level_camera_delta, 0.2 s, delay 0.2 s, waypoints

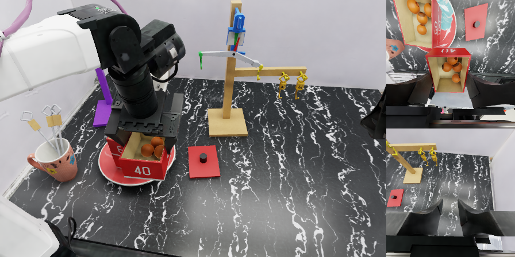R 374 341 385, 2 37 93, 100 0 -2, 42. L -99 366 351, 2 95 32, 99 2 -12, 82. Camera 552, -1 68 73, 100 2 0

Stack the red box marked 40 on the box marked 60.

R500501499500501500499 L439487578500512499484
